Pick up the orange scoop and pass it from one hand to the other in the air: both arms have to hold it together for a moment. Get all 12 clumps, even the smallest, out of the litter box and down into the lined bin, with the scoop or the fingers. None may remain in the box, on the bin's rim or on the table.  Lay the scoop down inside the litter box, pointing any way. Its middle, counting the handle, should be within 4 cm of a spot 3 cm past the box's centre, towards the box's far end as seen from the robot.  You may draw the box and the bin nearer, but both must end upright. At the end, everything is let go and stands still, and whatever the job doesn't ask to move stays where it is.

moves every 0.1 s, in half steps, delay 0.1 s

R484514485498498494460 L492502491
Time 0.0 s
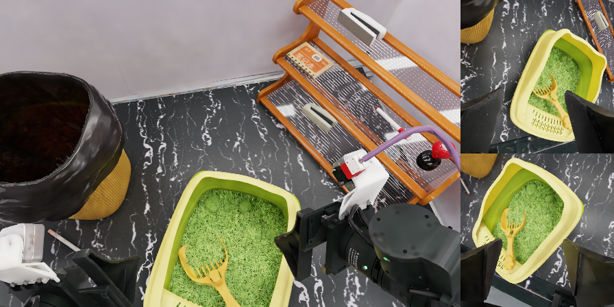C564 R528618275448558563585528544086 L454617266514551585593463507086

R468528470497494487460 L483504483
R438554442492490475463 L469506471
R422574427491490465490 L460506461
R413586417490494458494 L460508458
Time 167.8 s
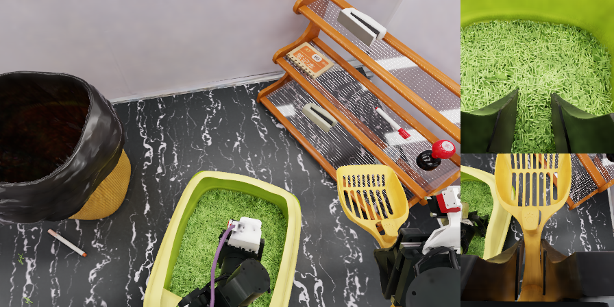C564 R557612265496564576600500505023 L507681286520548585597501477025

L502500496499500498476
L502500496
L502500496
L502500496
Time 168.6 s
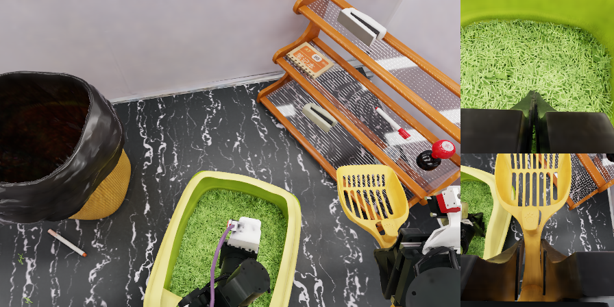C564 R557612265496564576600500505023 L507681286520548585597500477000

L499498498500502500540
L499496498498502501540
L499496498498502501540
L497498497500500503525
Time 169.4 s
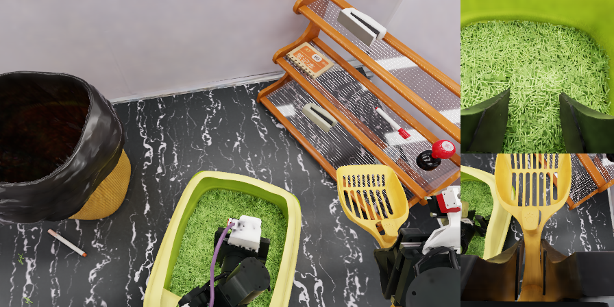C564 R557612265496564576600500505023 L506681288520550584597499477061

L500502545
L508500527504504502500
L509500513504504502500
L508500512
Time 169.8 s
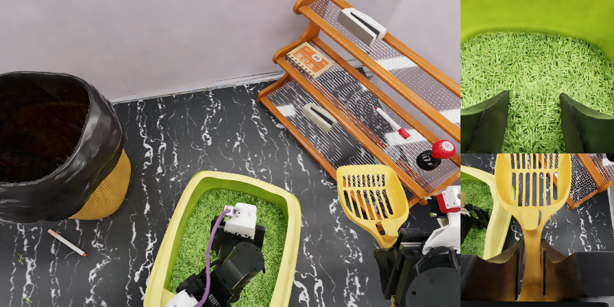C564 R557612265496564576600500505023 L505681292519550584597500478061

L508500512
L508500512
L506500513
L504500510
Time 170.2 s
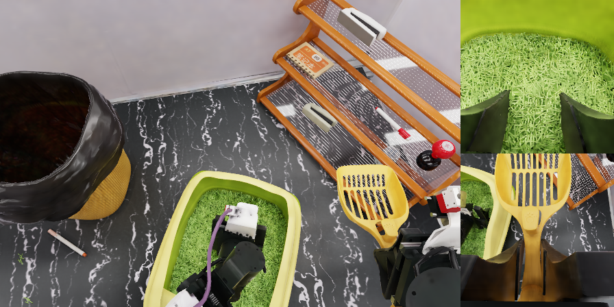C564 R557612265496564576600500505023 L506681293520549585597500477061

L500500506
hold
hold
hold
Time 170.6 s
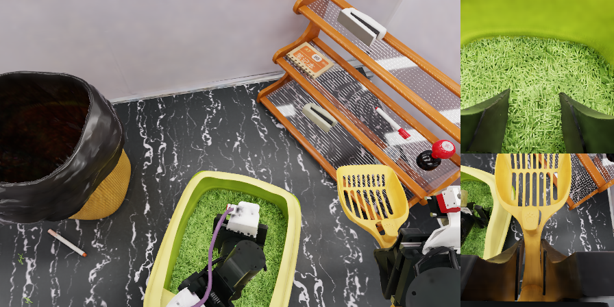C564 R557612265496564576600500505023 L506681294521549585597500476061

L498500501500500500460
L498500501500500500460
L500500500500500500460
L502500499500500500476
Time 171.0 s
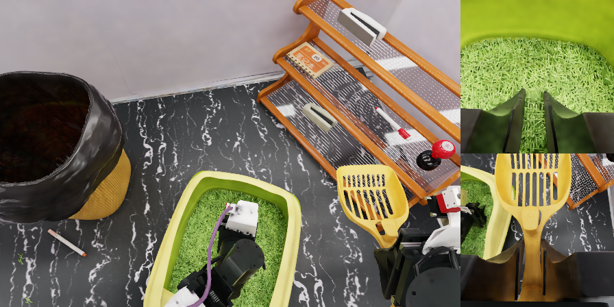C564 R557612265496564576600500505023 L506681294520549585597500476022

L502500496500500500479
L502500496500500500479
L502500496500500500479
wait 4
L495474488
L493450477
L483404459
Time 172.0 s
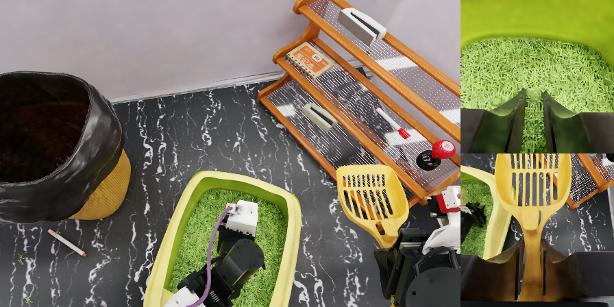C564 R557612265496564576600500505023 L505681294520550585597501476022

L477356443
L455318452502500496490
L434310465500502497490
L408326483495502504490
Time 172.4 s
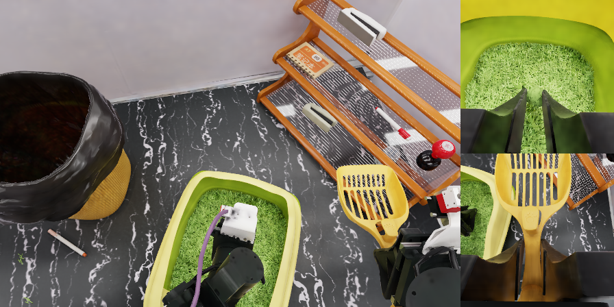C564 R557612265496564576600500505023 L502658287523548585597499474022

L398338496491506508490
L388348506488508511490
L385356505488512511490
L381364507488516511490
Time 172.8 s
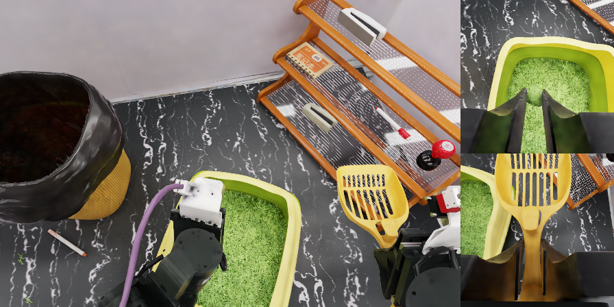C564 R557612265496564576600500505023 L489635290522548585597498476022

L379368505488520511490
L381370507488522511490
L385368505488522511490
L385382511489520509490
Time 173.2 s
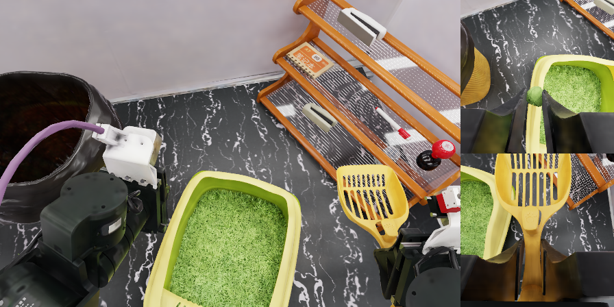C564 R557612265496564576600500505023 L468612296521551583597499476022

L382406521487518509490
R475508498504500502490 L373450534484510509490
R451518498507500502490 L368470547487504506490
R410534494514500501490 L369494557491496502490
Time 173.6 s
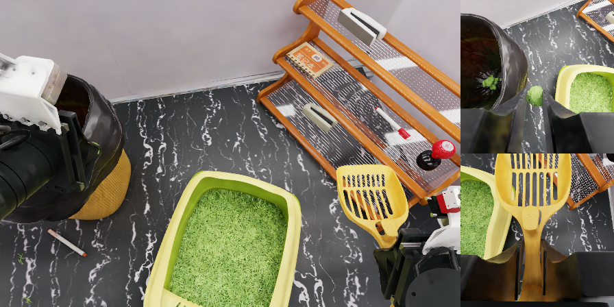C564 R556612265495564577600501506023 L446595305518553583597501478022

R383552497518506500490 L370502567497490500490
R358560500525510502490 L369506575503484500490
R347560502532514506490 L369500584507480499490
R344552504536514514490 L383508579506482500490
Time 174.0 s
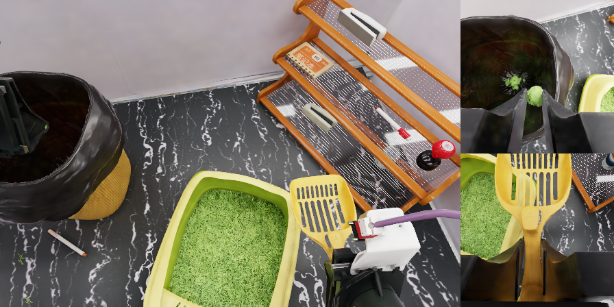C564 R537621262493561579599495512023 L422597317509556582599500489022

R343548503539512517490 L398516571504484502490
R355538505537512518490 L436554548493490501490
R361528503534508518490 L464584532484496500490
R386508504530506519490 L490610516477500501490
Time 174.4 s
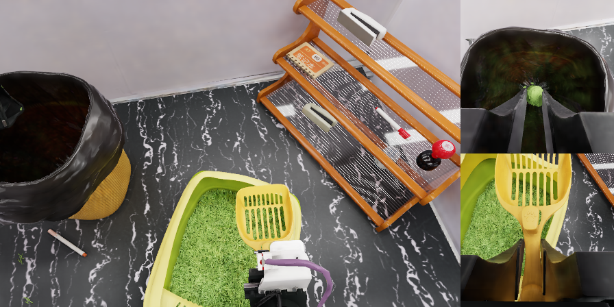C564 R511635261497549587599492508023 L405607328500560580600499500022

R413496504527504519490 L499624514473500503490
R451484505520504514490 L500608516477502504529
R476478506515502511490 L500580518486502505529
R490478504512502508490 L503538516497504505527
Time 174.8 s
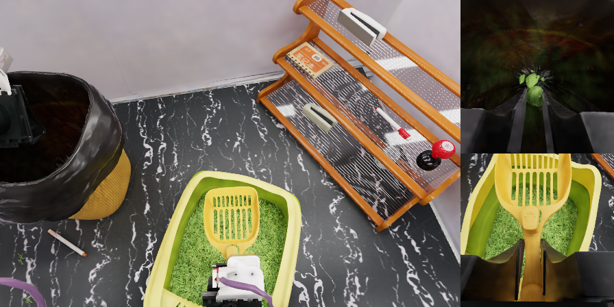C564 R501638261495543590600497507023 L404625328500572569600498502035

R495478504510500505490 L506508513504504505500
R497480503510500505490 L503490513508504506500
R497480503510500502490 L503486513508504506500
R498482501507500502490 L504486510507504505500
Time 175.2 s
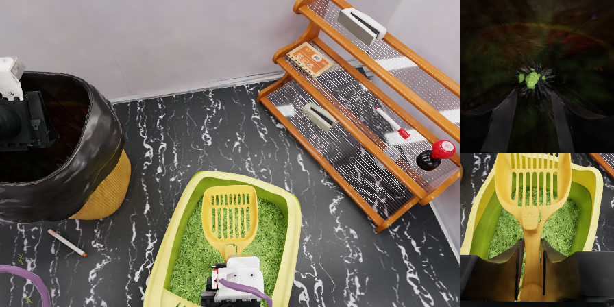C564 R500637261495540591600499506023 L404629328499574567600499502049

R498486501 L505488509507504505500
R503494500 L505488509505504503500
R506500500 L504490505
R506502500 L501492502
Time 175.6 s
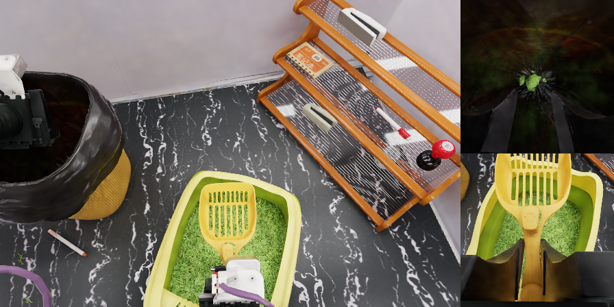C564 R499635261494538592600501506023 L405629329499573568600500501049

R504502499 L500492500
L499494498
L500494497
L500494497
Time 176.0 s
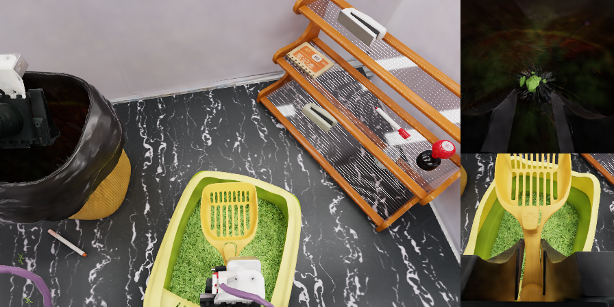C564 R500635261495538592600500506023 L405629330499573569600501500049

L499494498
L500494497
L500494497
L500494497
L500494497
L499494498
L500494497
L500496497
L500494497
L499496498
L502496499
L500496500
L497468497507500499500
L496440495516500500500
L495390494527500500500
L498346491537502500500
L507332483540504500500
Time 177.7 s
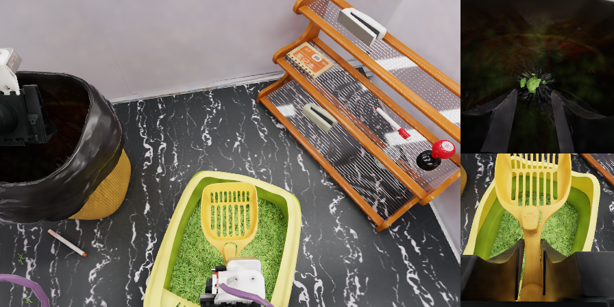C564 R500635261495538592600499506023 L405621330499568573600501500049

L517344471536506498500
L553398448519514494485
L583440437508520493485
L620478421495528494488
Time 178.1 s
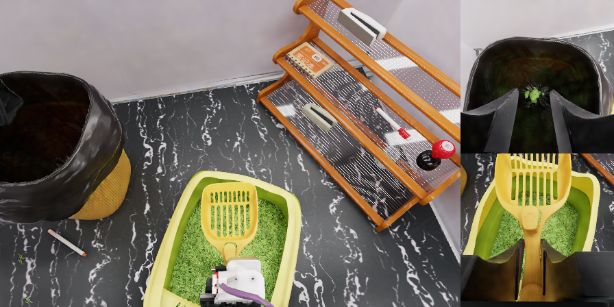C564 R500635261495538592600499506023 L407596326500551586600504497041

L652500412488534495500
L666512407486536496500
L663520404483536496500
L657534412481524493500
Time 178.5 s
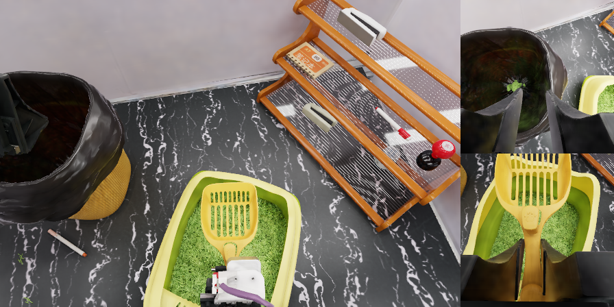C564 R500635261495538592600499506023 L430590311516551584598503480034

L654544420478514490500
L651574439471494485500
L646596454466476482500
L638614472462458478500
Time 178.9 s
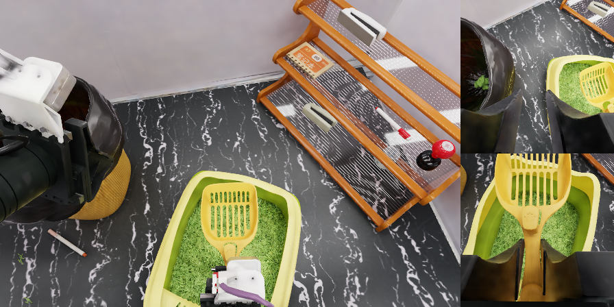C564 R500635261495538592600499506023 L458593297530556577594497466034

L630618487463446476500
L609618503467450481500
L598624515470456487500
L571618523473468494500
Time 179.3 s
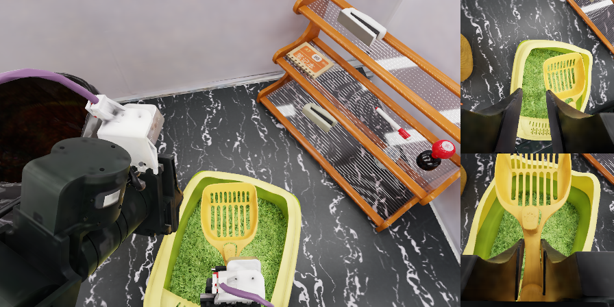C564 R500635261495538592600499506023 L481609289526567569597482482034

L554602522477476499500
L533570519486484499500
L517546520493488501500
L510536518496490501500
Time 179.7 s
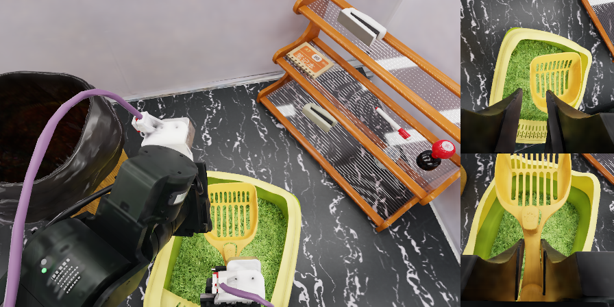C564 R500635261495538592600499506023 L486617289523572566597479490034

L508536515495492504500
L508536515495494504500
L506538513495494507500
L506534513495496507500
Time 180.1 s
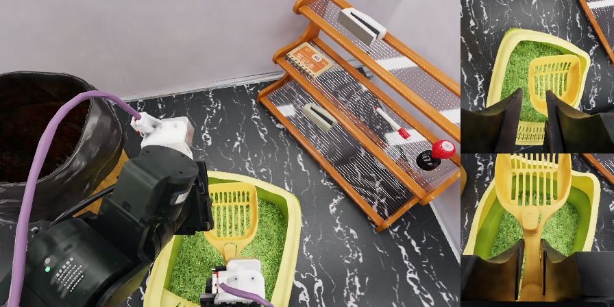C564 R500635261495538592600499506023 L487618290522572566597478492034

L505528509497496505500
L501514504
hold
L498492501
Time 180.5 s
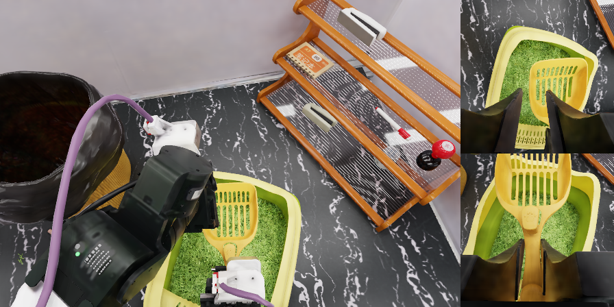C564 R500635261495538592600500506023 L487623291518574565598481494034

L500492500
L499492498
L499494498
L499494498
L499494498
L499494498
L499494498
L499494498
L499494498
L499494498
L499494498
L500494497
L499494498
L499494498
L502510496
L503526495498502501500
L505544493
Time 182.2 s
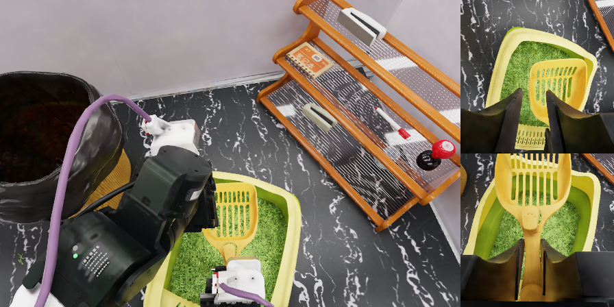C564 R500635261495538592600500506023 L487623291519573566598480494034

L508554493
L509552495
L509542495
L507524499
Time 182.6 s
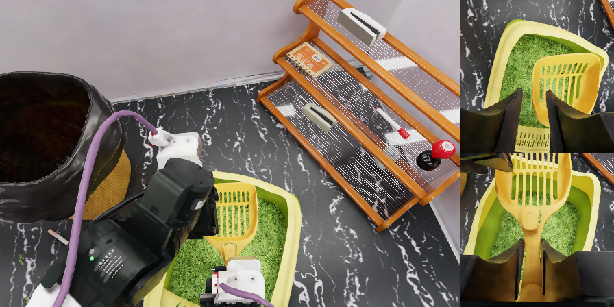C564 R500635261495538592600500506023 L487631290518575564598482494034

L507510502
L505504503
L504506502
L503508500
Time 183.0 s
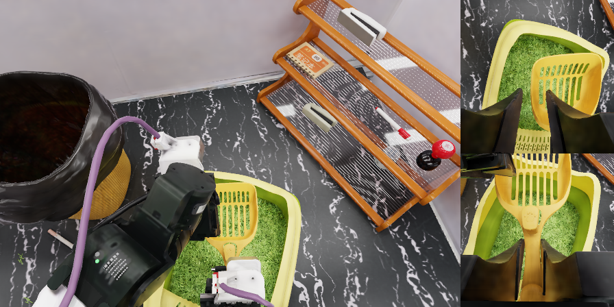C564 R500635261495538592600500506023 L488631290519574565598481493034

L502508499
L500510497498500501466
L500508497498500501466
L499506498498500501478
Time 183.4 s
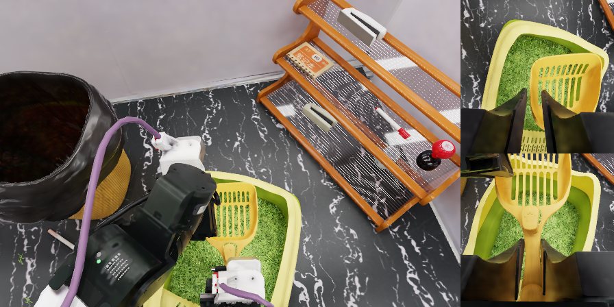C564 R500635261495539592600499506023 L488632290518574565598482494002

L503502497
L503502497
L503502497
L503502497
L503502497
L503502497
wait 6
R498500501501500502528
R498500501501500502528
R498500501501500502526
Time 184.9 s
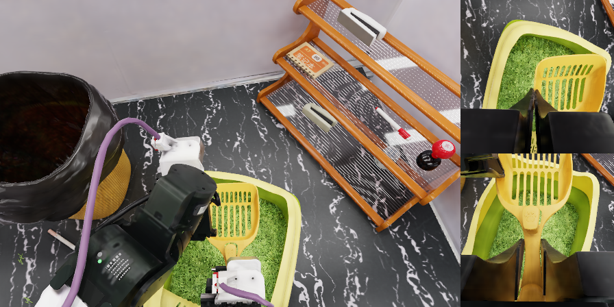C564 R499635261494539592600501506048 L489632290519574564598481493002

L496502501
R506500500 L493502504
R506500500 L491500505
R506500500 L491500505
R506500500 L493500504
R506500500 L493500504
R508478488 L494500505
R507456475 L495500504
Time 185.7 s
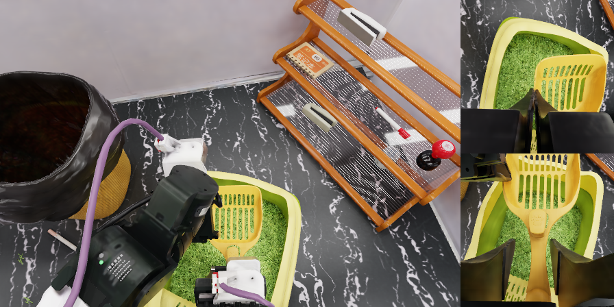C564 R499635261494539592600501506050 L489632289520574564598481492002

R520436472499500498500 L500508503491504505499
R530426476496502501500 L507518502482512510499
R577444496490504498500 L514532504468522518499
R614452511485506498500 L519546507458530521499
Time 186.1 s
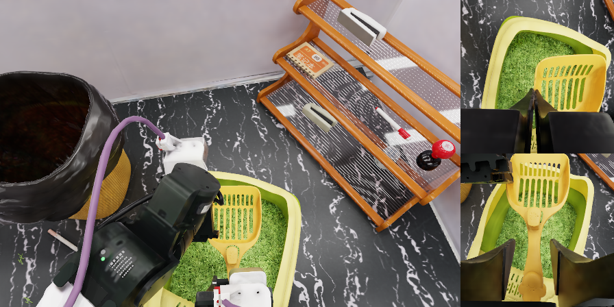C564 R501628257493539592600499508050 L489632290519576562598483492002

R652452521476506503500 L518572511456532526499
R674460528470506500500 L515590511460532527499
R681472530468504494500 L516606521473524527499
R673482524465500488500 L519612537486518520499
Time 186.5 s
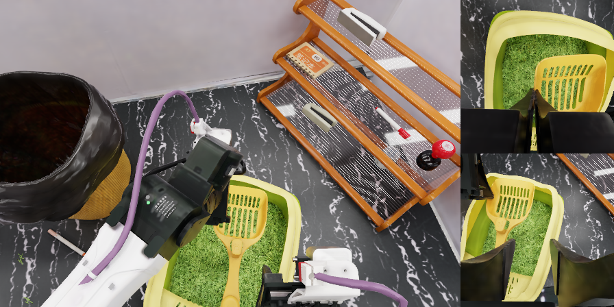C564 R528617262495545589600507502050 L493644294514588545598494481002

R653490517466494485500 L520612547500512516499
R634494513466490485500 L522610555515508511499
R595502505470486484500 L516606542527504506499
R558504502474482488500 L511602530534502499499
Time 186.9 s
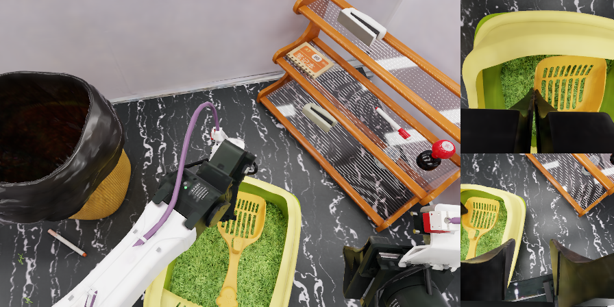C564 R553612266501554584600505495050 L494659298509590543598500478002

R509508498479478492500 L512580519536502495499
R482510500485480495500 L520538517540504488499
R469506501490482501500 L527490522536506487499
R467504502494486505500 L526482520527506492498
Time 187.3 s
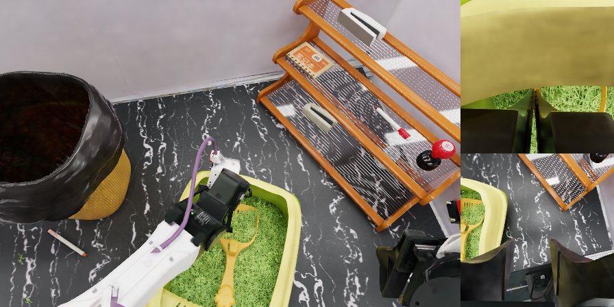C564 R561612265503561580600499498050 L492675298508585552598504479002

R469502504495490507500 L520486517516504497499
R470500505495492507500 L513488512510504499499
R474500504497494505500 L509490508507504499499
R481500506498496504500 L510492505504504499499
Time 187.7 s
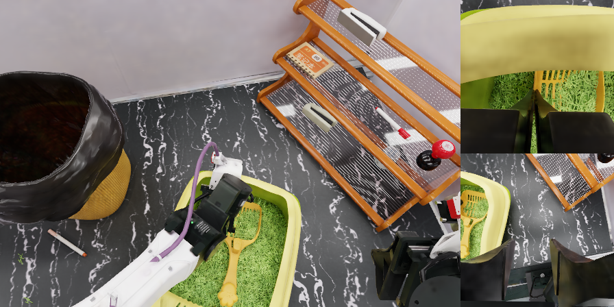C564 R559613265499562578600499502050 L493674300510581558598503479002

R489496502 L508494503
R498494501 L506496500
R502496499 L503496500
R503496500
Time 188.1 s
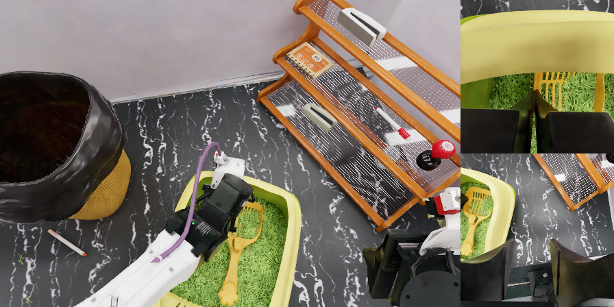C564 R557613266497563578600500504050 L495674301511580559597504477002

R503496500
R503496500
R503496500
R503496500
R503496500
R503498500
hold
R503498500
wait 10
L502502499500500500529
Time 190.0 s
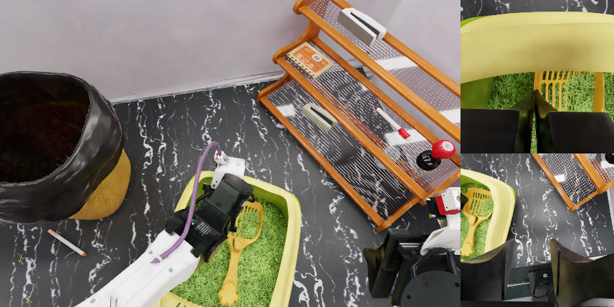C564 R557613266497563578600500504050 L495673301511580559597504477002

L500502500500500500529
L502502499500500500525
hold
hold
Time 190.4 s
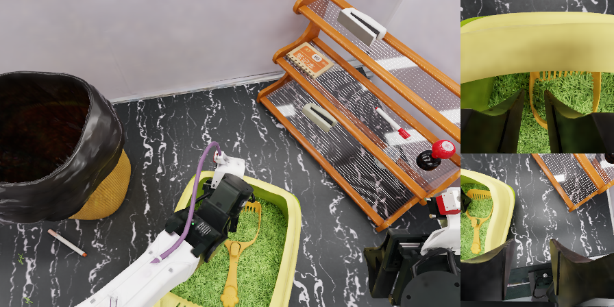C564 R557613266497563578600500504050 L495673301511580559597504477029

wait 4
L499476493
L498450486
L496406474
L496370466502498499500
L495336461507494496500
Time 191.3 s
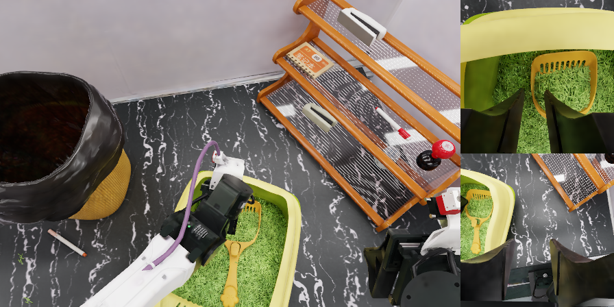C564 R557613266497563578600500504050 L494665298512580559597503476030

L493324456510488496500
L472334434511484498500
L454352418510482499500
L437386404507482502500
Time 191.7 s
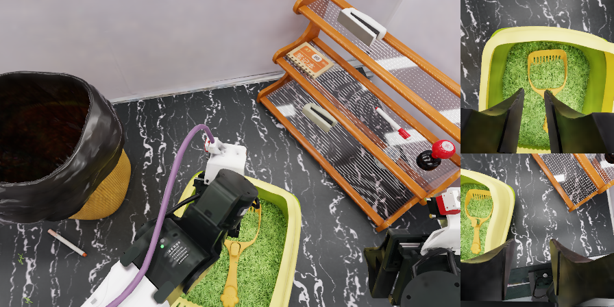C564 R557613266497563578600500504050 L496639292516573566597499478030

L428404403505482503500
L438434424504482505500
L448462441501484507500
L464496468495486510500
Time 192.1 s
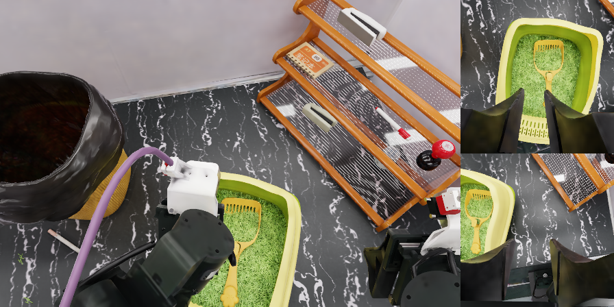C564 R557613266497563578600500504050 L487619277516567572598496483030

L478514487494490511500
L486518499494492511500
L490516504497494508500
L493514504497494508500
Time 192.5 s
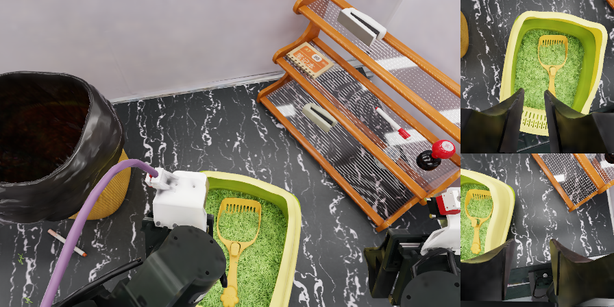C564 R557613266497563578600500504050 L485619274513569571599497484030

L494514505498494507500
L494512505498494507500
L498512504497496505500
L501510504
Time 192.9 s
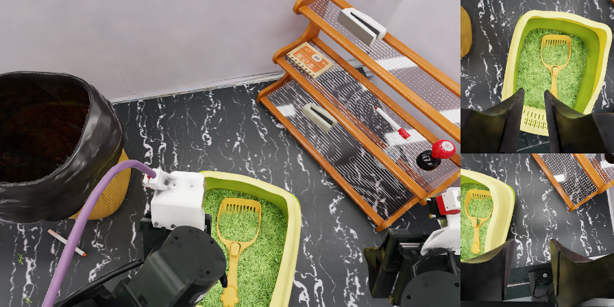C564 R557613266497563578600500504050 L484620275510569572599499487030

L503506503
L504498502
L504490502
L503490503
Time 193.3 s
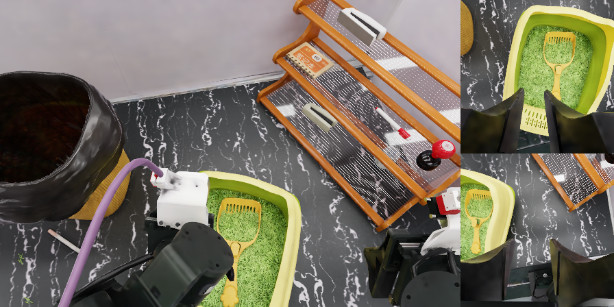C564 R557613266497563578600500504050 L484622275508571570599501487030

L501492502
hold
hold
hold
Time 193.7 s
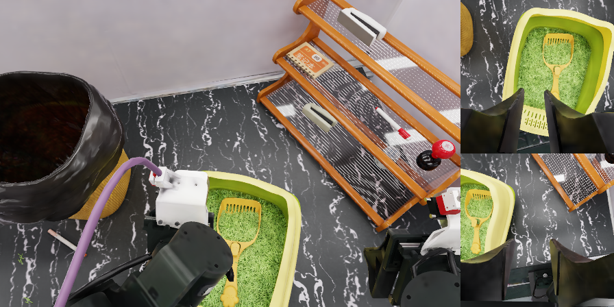C564 R557613266497563578600500504050 L484621275509570571599500487030

hold
hold
hold
hold
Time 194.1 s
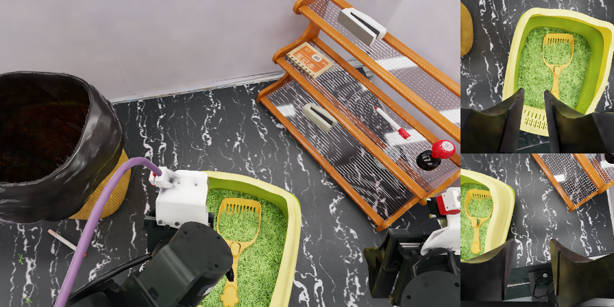C564 R557613266497563578600500504050 L484621275509570571599500487030

hold
hold
hold
hold
